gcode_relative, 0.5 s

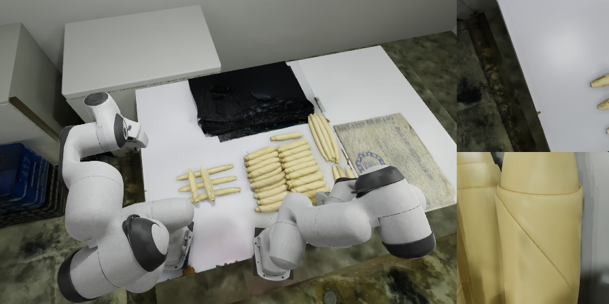R 158 -432 29, 33 38 -87, -85 -27 -44, 30. L 263 415 337, -4 3 -100, -2 -100 -3, 78. Camera -174 -14 1209, 46 2 -89, 8 -100 2

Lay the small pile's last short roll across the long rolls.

T1 G91 G1 X0.6 Y2.3 Z62.3 A0.4 B-0.2 C-0.1 S28.4
